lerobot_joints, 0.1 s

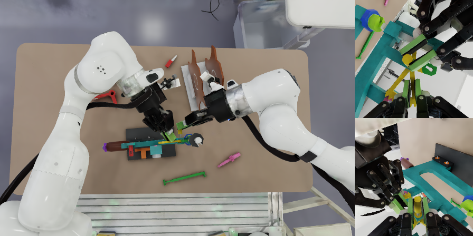R joints -51 66 90 -108 -6 123 19, 518 -55 223, -33 81 -47, 4 -49 -87, 12. L joints -30 48 21 -58 -71 56 4, 481 -14 242, -79 -53 -31, 5 -56 83, 7. Camera 476 10 1020, 8 -6 -99, 0 -100 6
{"right_j1.pos": -51.1, "right_j2.pos": 66.0, "right_j3.pos": 89.5, "right_j4.pos": -108.0, "right_j5.pos": -6.0, "right_j6.pos": 122.7, "right_j7.pos": 19.3, "right_grip.pos": 15, "left_j1.pos": -30.3, "left_j2.pos": 47.6, "left_j3.pos": 20.6, "left_j4.pos": -58.1, "left_j5.pos": -71.0, "left_j6.pos": 56.2, "left_j7.pos": 4.0, "left_grip.pos": 8}

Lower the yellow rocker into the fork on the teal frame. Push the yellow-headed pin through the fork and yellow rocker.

{"right_j1.pos": -52.3, "right_j2.pos": 65.8, "right_j3.pos": 90.1, "right_j4.pos": -109.9, "right_j5.pos": -6.0, "right_j6.pos": 123.4, "right_j7.pos": 19.5, "right_grip.pos": 0, "left_j1.pos": -30.2, "left_j2.pos": 47.6, "left_j3.pos": 20.6, "left_j4.pos": -58.1, "left_j5.pos": -71.0, "left_j6.pos": 56.4, "left_j7.pos": 4.0, "left_grip.pos": 0}
